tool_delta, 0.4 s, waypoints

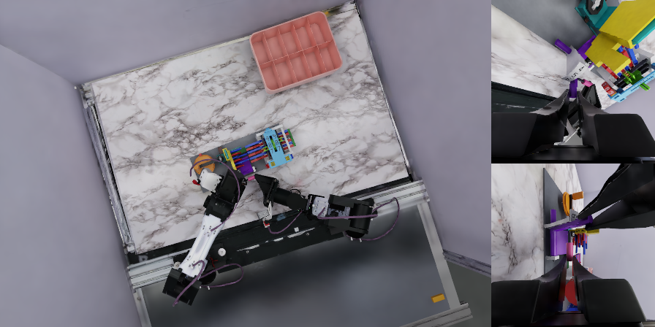R 40 1382 13, -93 22 30, -13 -95 29, 12. L -26 1345 -15, 7 95 32, 42 -32 85, 14. Camera 1462, 0 100 5, 100 0 0

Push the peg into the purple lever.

R503499505501499500488 L500500500500500500486
